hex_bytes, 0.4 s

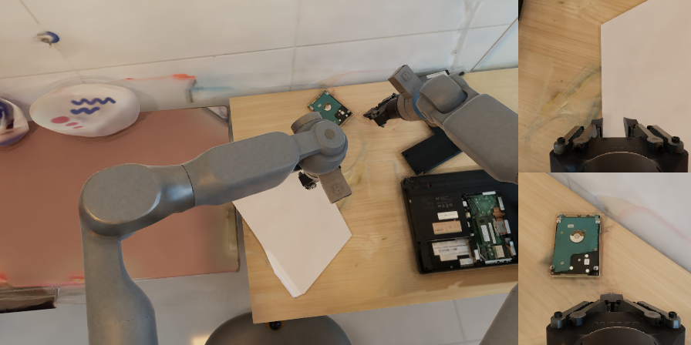R 284 1069 491, -31 91 29, 69 0 72, 0. L 146 1016 288, 13 99 6, -90 15 -42, 27. Camera 1085, 0 96 30, 100 0 0

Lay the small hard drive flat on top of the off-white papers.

9FF6977F47E580280F559800800800800800800C07
